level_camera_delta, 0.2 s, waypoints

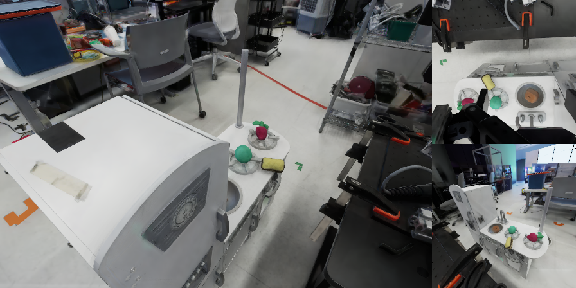R 249 49 280, 12 99 10, -65 16 -74, 86. Camera 638, 0 66 75, 100 0 0

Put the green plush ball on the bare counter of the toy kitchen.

R496516511
